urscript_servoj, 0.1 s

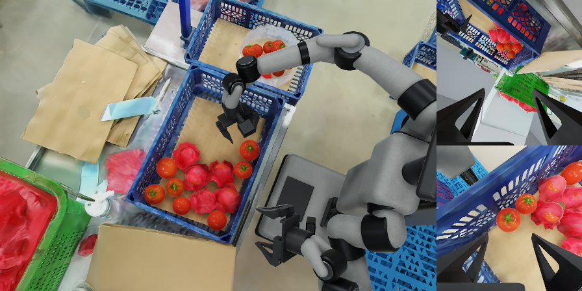R joints -72 26 -68 -70 23 -20 -91, 423 2 347, -49 34 -80, 61 79 -4, 82. L joints 47 68 126 -141 26 -38 -87, 279 266 552, 78 1 -63, -35 83 -43, 89. Camera 366 327 1448, 10 -23 -97, -92 -40 0
servoj([-1.2532, 0.4495, -1.1874, -1.2263, 0.4070, -0.3508, -1.5960]) # right
rq_move(24) # right
servoj([0.8167, 1.1911, 2.2041, -2.4618, 0.4586, -0.6634, -1.5101]) # left
rq_move(3) # left

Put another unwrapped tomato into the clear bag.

servoj([-1.2501, 0.4119, -1.2402, -1.1583, 0.4186, -0.4166, -1.5822]) # right
rq_move(21) # right
